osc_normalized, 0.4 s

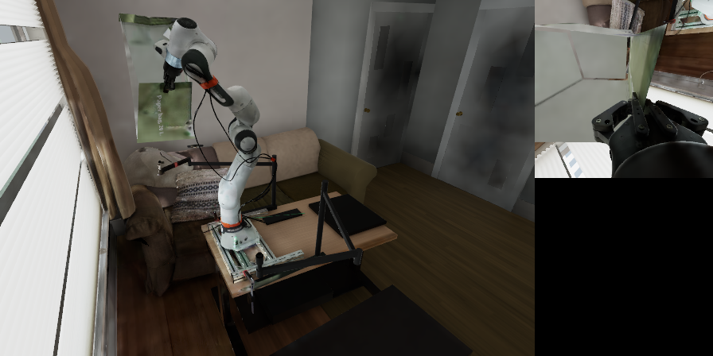R 116 224 1138, 61 26 -75, -79 5 -62, 6. Camera -1260 355 1362, 81 -37 -46, -42 -91 0

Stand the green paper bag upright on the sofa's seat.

[0.285, -0.085, 0.007, -0.009, 0.046, -0.177, 1.00]
